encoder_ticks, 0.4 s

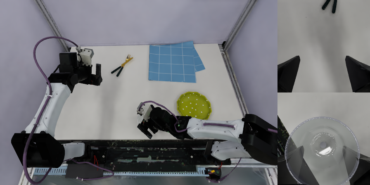R joints 65 78 34 3 4 3, 154 4 67, 38 66 -65, 86 -50 0, 79. L joints 0 75 67 -36 10 9, 354 278 205, 71 -19 -68, -24 -97 1, 89. Camera -113 14 860, 50 3 -87, 1 -100 -3
2783,2934,2437,2083,2096,2086,79,2043,2904,2808,1644,2159,2152,89

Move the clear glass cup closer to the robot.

2789,2956,2420,2109,2110,2096,68,2043,2904,2808,1644,2159,2152,89
